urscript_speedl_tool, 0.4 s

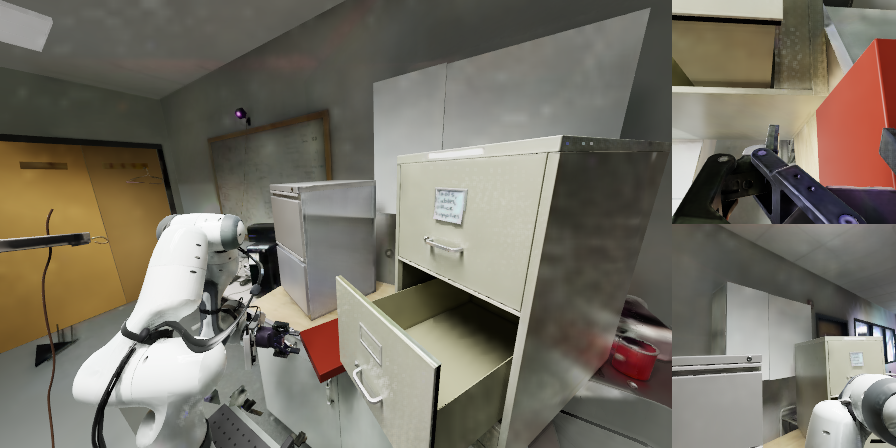R -173 625 697, 98 8 -16, -8 100 -1, 76. Camera 730, -1 23 97, 100 5 0

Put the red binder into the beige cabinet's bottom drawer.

speedl(in_tool([-0.057, 0.080, -0.022, 0.06, -0.28, 0.00]), a=5)
rq_move(33)
